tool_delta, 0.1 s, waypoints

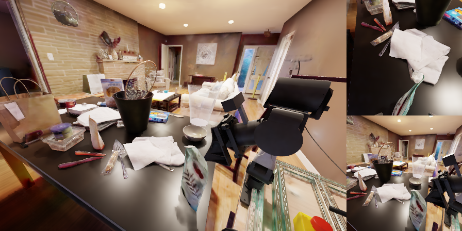R 133 246 290, -66 54 52, 62 0 78, 68. Camera 486, 2 40 91, 100 -4 0

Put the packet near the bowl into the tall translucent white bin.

R507503529482504514498
